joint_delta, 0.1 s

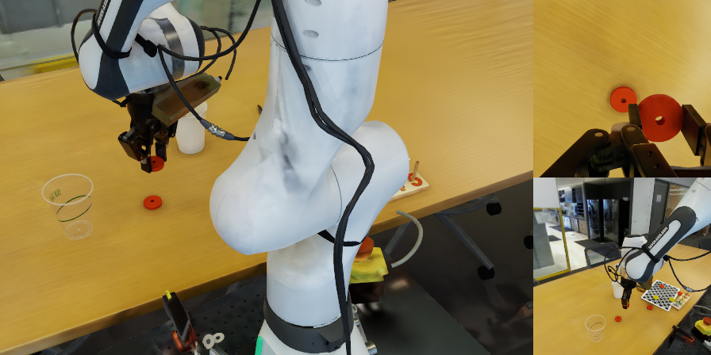R joints 3 -3 5 -150 2 150 -22, 438 59 146, 3 2 -100, -47 88 1, 37. Camera -465 319 832, 69 -38 -62, -49 -87 -1

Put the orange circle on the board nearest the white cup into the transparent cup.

R541554549592463441656463
